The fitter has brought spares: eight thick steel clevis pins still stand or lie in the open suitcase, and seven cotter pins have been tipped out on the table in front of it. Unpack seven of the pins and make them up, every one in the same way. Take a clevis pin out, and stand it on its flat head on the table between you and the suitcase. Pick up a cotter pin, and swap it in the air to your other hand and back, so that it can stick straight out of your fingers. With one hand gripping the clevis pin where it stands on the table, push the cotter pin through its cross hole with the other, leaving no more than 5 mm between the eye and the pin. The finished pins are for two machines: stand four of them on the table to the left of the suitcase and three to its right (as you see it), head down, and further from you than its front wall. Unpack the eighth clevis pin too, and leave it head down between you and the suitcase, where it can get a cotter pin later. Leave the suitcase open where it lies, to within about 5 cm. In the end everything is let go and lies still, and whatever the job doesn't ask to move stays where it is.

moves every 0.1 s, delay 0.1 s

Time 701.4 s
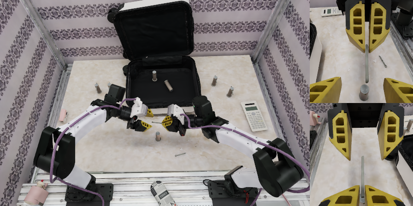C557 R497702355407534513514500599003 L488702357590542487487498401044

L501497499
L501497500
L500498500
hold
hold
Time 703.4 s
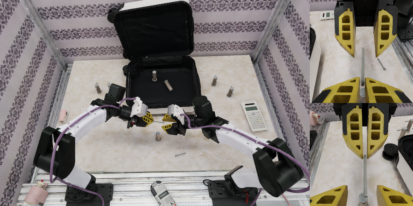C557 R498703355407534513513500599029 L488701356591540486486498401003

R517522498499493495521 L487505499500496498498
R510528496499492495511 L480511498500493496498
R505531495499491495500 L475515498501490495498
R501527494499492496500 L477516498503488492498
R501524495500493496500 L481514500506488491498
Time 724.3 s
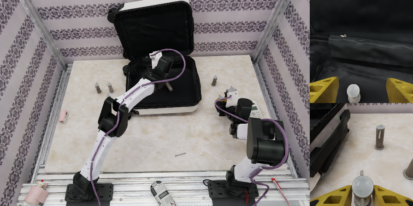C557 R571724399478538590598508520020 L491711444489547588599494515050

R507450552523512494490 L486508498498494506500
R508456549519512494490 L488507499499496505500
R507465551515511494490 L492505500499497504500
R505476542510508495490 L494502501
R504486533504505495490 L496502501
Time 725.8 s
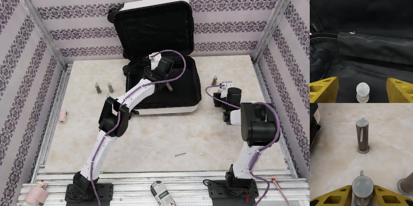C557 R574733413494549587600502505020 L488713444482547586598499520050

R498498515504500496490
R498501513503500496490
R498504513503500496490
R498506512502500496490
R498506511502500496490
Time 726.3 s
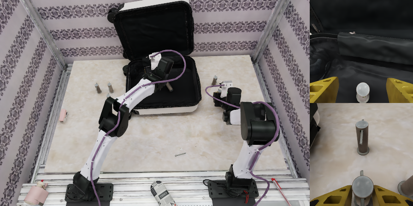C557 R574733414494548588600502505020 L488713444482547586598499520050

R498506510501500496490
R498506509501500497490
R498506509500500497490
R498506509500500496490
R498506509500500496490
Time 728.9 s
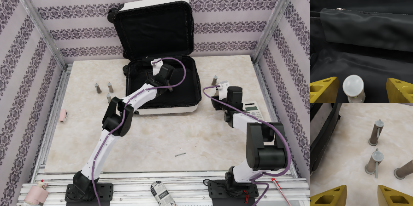C557 R568722400491558581597487520031 L490726446484547587598499519050

R470497461490477486500 L494512500
R471497461490477486500 L495510500
R472496462491477486500 L494511500
R474493465492478487500 L494511500
R475490467493479487500 L495508500
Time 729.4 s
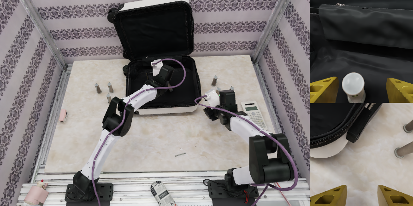C557 R556726386482574565584476549031 L489728446484547587598499519050

R477487470494479486500 L497503501
R478484471495480486500
R480485471495480486500
R480486471494481486500
R481487470494481486500
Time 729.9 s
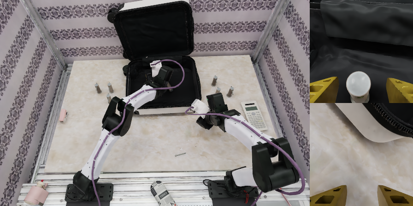C557 R545727374480585548561473574031 L488729446483547587598499520050

R481487470494482486500
R483490469493482486500
R483491469492483485500
R484494469491483485500
R484496468490483485500 L500501499500500500460
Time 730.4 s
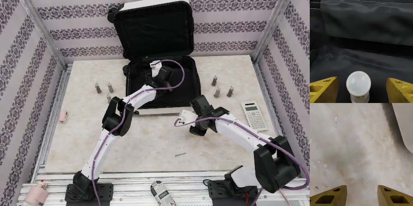C557 R535726362485593533533473590031 L488729446483547587598499520050

R486497467490483485500 L500501499500500500460
R486496467490483485500 L500500500500500500469
R486495468490483485500 L501500499500501499481
R486495467490483484500 L501499499500500499481
R487495467489484484500 L501500499499500500481
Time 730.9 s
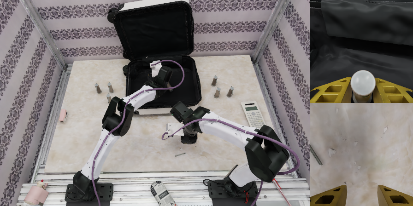C557 R525728350497598519504481598031 L488729446483546587598499520020

R489496468490485485500
R492496470490486486500
R500494479493491490500
R503495483494493491500
R503497485495494492500
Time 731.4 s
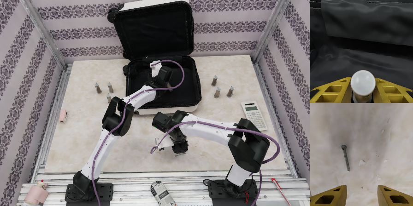C557 R517729341510599509482493598031 L488729446483546587598498520020

R502497487496495494500
R503499489496496495500
R504500491497497496500
R504498493497498496500
R504499493498498497500
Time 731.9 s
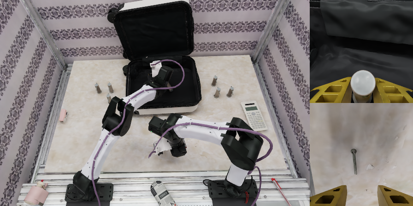C557 R516732337515599506477498597031 L488729446483547586598499520020

R504499494498498498500
R504497495
R504500496
R504502496
R504504496
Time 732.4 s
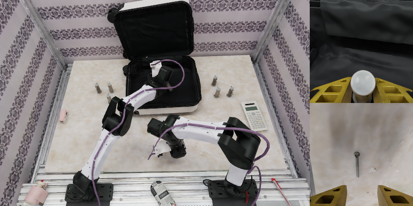C557 R516733337517598505475500597031 L488729446483548586598499520020

R504506496
R505504496
R506503495
R506501495
R506501495
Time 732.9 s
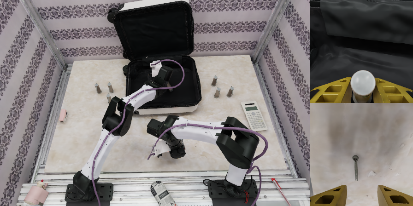C557 R515735337517598505475499597031 L488729446483548586598499520020

R507501495
R507501495
R506500495
R503498497
R501497498
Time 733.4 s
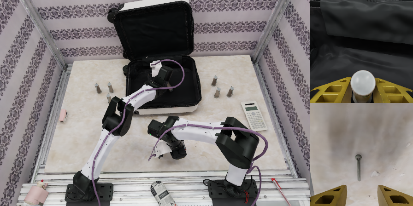C557 R516736336518598504474501597031 L488729446483548586598499520020

R501496499
R501496499
R501497499
R501497499
R501497499
R501497499
R501498499
hold
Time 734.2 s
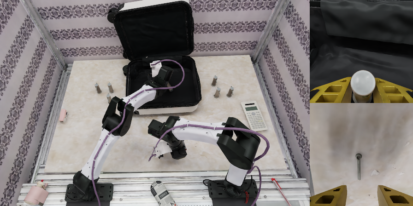C557 R516735336517598505474500597031 L488729446483548586598499520020

hold
hold
hold
hold
hold
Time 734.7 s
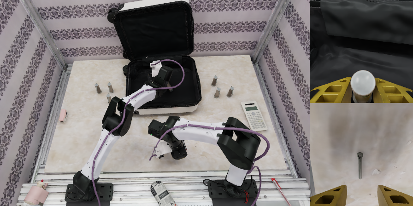C557 R517735336518598504474500597031 L488729446483548586598499520020

hold
R500506500 L500488500
R501513499 L500477499
R501517499 L500463498501501500490
R498518501 L500449497502502499490
R493516504 L501440498503503498490
R492516504502501502500 L502427497504505497490
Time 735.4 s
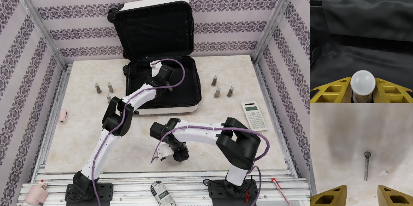C557 R519738334520598503474502597031 L487729445482550584598503520020

R493514504 L503427498505505496490
R494513503 L504428500507505495490
R495512503 L505428503510504494490
R496512503 L505428504511503493490
R497512503 L505428505511503493490
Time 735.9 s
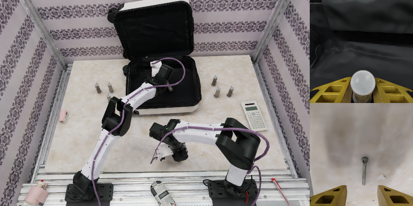C557 R518738335518598504473501596031 L487729443482555582598506518020

R497512503 L505428505511503493490
R498509502 L504428505512502493490
R498508502 L503416504512503492490
R498504502 L502426504511502493490
R500505501 L501429502509504494490
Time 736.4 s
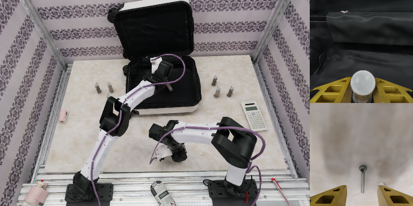C557 R517741335518598504474501597031 L488719443486553584599504514020

R500505500 L500437499506507496490
R501506500 L499443496503510498490
R501506500 L499441495502512498490
R501507500 L500437490503514498490
R500508500 L501433485504517497490
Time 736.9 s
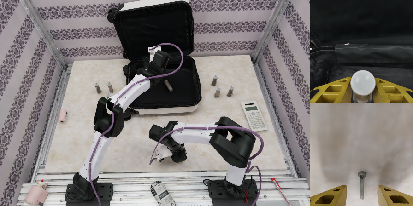C557 R517743335518598504474500597031 L489701442496550586600501504020

R500506500 L502445486505513497490
R500506500 L503462478504515497490
R500508500 L504482471502516498490
R500508500 L506499465500519499490
R500508500 L509497465503521497490
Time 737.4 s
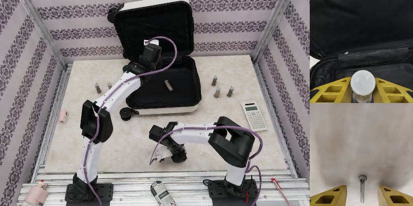C557 R517744335518598504475500597031 L488687433511550586599501487020

R500508500 L512488465506522494490
R500508500 L514479464508522492490
R500508500 L516473465510522491490
R500508500 L517473464510522491490
R500508500499500500469 L517478463509523492490
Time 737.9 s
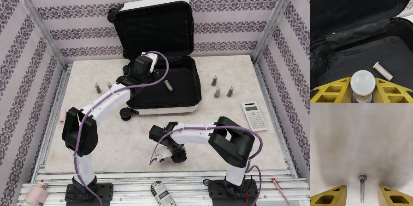C557 R517744335518598504475500597031 L487690417529554579594501465020

R500508500499500500469 L517483461508523493490
R501508499499500500488 L517487460507524493490
R501508499 L517488459507524493490
R500500500499501501500 L518487458507524493490
R500492500500503502500 L519487457507525492490
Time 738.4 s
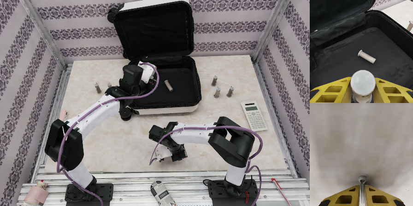C557 R517744335518598505475499597003 L487689402547552571584500445020

R498485501502507506498 L519486455506525492490
R497478503504510509498 L520488454506525493490
R494474505507514513498 L519489453506526493490
R491472506509517517498 L519491452505526493490
R489474507510519519498 L518494452504526493490
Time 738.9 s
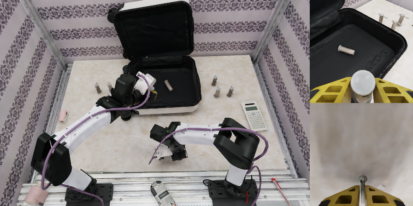C557 R517741336513599508483494598003 L489688386563550559568499427020

R489477508510521519498 L517495451504526494490
R487477510510521520498 L517501453503526494490
R487476511511521521498 L515507455502527495490
R486475512512521521498 L514519462501527495490
R486474513512522521498 L514527467501527495490
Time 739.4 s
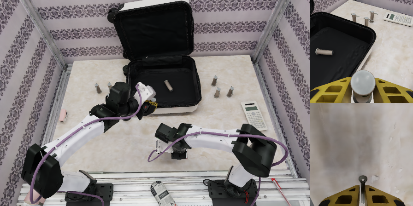C557 R515736337498599517508483598003 L491688371577548543549500413020

R485474514513522521498 L513533472502527495490
R485473515514522521498 L512535478502526494490
R485472515515521521498 L512538483502526494490
R485471517515522522498 L512544483501527494490
R485470518516522522498 L511546480500527494490
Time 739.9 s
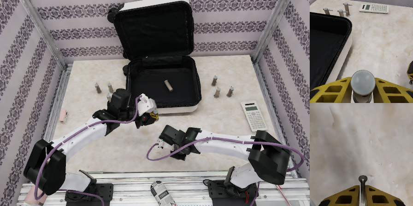C557 R513732338486595529535477591003 L493701364585548523526501403020

R485469518516522522498 L510545477500527494490
R485468518516522522498 L509544476500528494490
R486467519516523523498 L507544475499528493490
R487466519516523523498 L505543475498525494490
R487466519516522523498 L503539476497521494490
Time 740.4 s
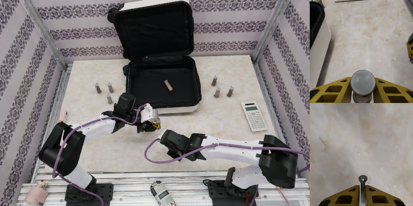C557 R511728340479587545559475577003 L495718361587549503501503400020

R489469517514517519498 L503525478496517493490
R490470516513515517498 L502521479495513493490
R491471515512514516498 L501521480494511494490
R492473513510511514498 L501519481493510495490
R493475511509508512498 L499521480491509496490
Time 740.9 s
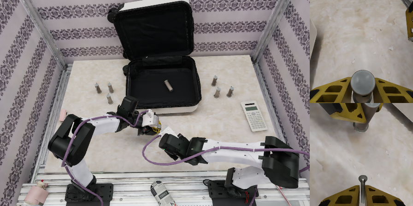C557 R509725343477579557574476563003 L496725360587549495490507401020

R494477510508505510498 L498521479490508496490
R495478509507504509498 L499518479490507495490
R495478509507503508498 L498518479490507495490
R495478508507503508498 L498519479489506496490
R495481507506502507498 L497518478489506496490
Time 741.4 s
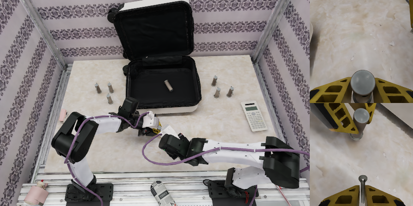C557 R508723344476576560577478559003 L496729360587549494489508401020

R496488505504501504498 L497520478488506496490
R497494503 L496521477488506497490
R498497501 L496522477488506497490
R498498500 L496522477488505497490
R498498500 L496519478489505497490
